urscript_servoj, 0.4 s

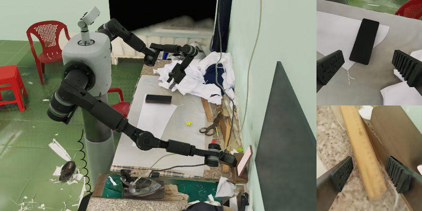R joints -31 80 50 -22 73 56 -74, 776 -222 18, 33 48 -82, 89 -45 9, 55. L joints -127 -62 131 -93 -76 122 114, 418 405 130, -54 -14 -83, -25 97 0, 80. Camera 541 -1560 1297, -9 82 -56, 99 10 0
servoj([-0.5451, 1.4037, 0.8652, -0.3770, 1.2666, 0.9743, -1.2923]) # right
rq_move(81) # right
servoj([-2.2183, -1.0853, 2.2916, -1.6212, -1.3303, 2.1311, 1.9879]) # left
rq_move(0) # left

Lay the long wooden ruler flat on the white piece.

servoj([-0.5445, 1.4142, 0.8749, -0.3503, 1.2657, 0.9650, -1.3138]) # right
rq_move(83) # right
